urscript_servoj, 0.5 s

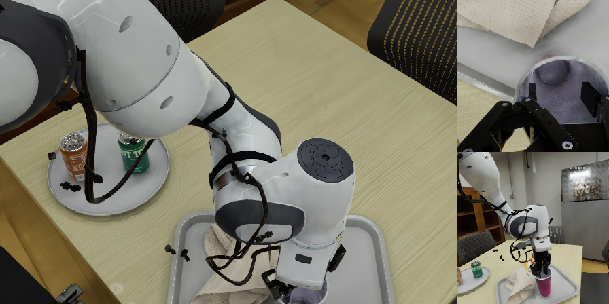R joints 13 24 -35 -135 30 152 63, 460 -217 115, 1 0 -100, 93 -37 1, 52. Camera 53 -414 977, 49 42 -76, 65 -76 0
servoj([0.2210, 0.4185, -0.6086, -2.3489, 0.5171, 2.6536, 1.1039])
rq_move(101)

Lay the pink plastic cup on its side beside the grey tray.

servoj([0.2990, 0.3236, -0.7114, -2.3532, 0.3870, 2.5666, 1.2156])
